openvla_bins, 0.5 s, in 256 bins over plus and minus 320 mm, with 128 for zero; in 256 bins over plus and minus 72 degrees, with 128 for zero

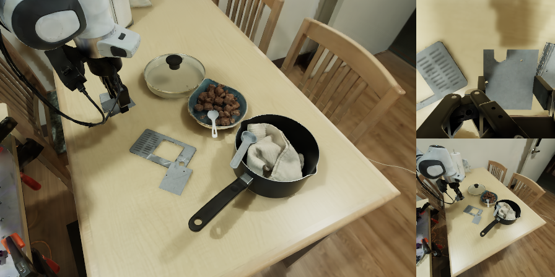R -240 -97 696, -3 60 80, -60 -65 47, 59. Camera 586, 4 -61 -79

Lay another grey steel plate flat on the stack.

113 118 151 127 137 141 135
